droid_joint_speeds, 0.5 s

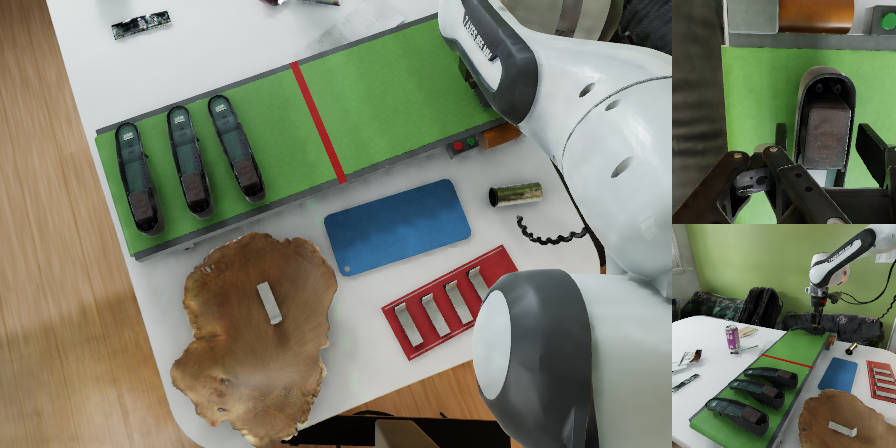R joints -6 50 2 -73 -1 124 -30, 748 -60 102, -1 0 -100, -42 91 0, 56. Camera 298 178 854, 24 0 -97, 5 -100 1

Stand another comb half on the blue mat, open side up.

[0.17, -0.42, 0.06, -0.51, -0.03, 0.09, 0.25, 0.36]
